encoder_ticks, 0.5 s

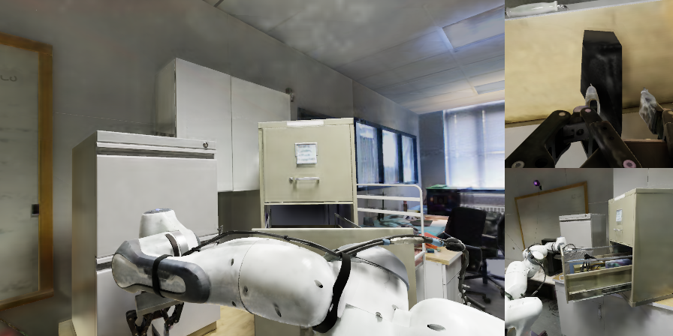R joints 52 61 -58 -50 44 101 16, 733 334 119, 16 -2 -99, 8 100 0, 48. Camera 46 515 552, 80 -60 3, -60 -80 -3
2634,2737,1393,1475,2548,3198,2231,48

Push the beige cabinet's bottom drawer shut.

2628,2706,1374,1521,2538,3133,2244,48
